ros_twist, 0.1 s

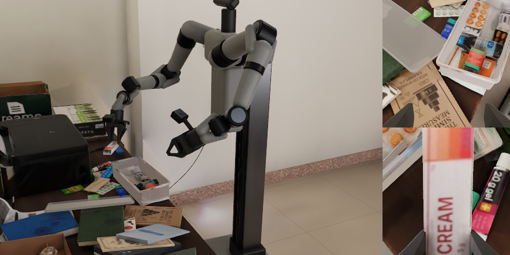R 508 -72 117, 20 36 -91, 86 -51 -2, 29. L 388 400 250, 46 -67 -58, -82 -57 0, 49. Base. Camera 788 1720 832, -31 -89 -34, -94 33 0

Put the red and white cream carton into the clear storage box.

right_twist: {linear: {x: -0.062, y: 0.104, z: -0.014}, angular: {x: -0.02, y: 0.05, z: 0.70}}
right_gripper: {position: 0.025}
left_twist: {linear: {x: 0.000, y: 0.000, z: 0.000}, angular: {x: 0.00, y: 0.00, z: 0.00}}
left_gripper: {position: 0.050}
cmd_vel: {linear: {x: 0.000, y: 0.000}, angular: {z: 0.00}}
